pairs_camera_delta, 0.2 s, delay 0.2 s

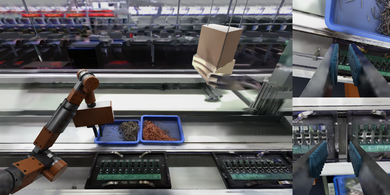R 682 236 556, 0 68 73, 100 -1 0, 33. L -221 167 648, 0 85 53, 98 -11 17, 14. Base. Camera 607, 0 -85 -53

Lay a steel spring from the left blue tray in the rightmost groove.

R: position x=+0 y=+0 z=+0 grip=+1 | L: position x=+37 y=+9 z=+60 rotation rx=-0.8 ry=-3.2 rz=-2.6 grip=+1 | base forward=+0 left=+0 turn_left=+0.0
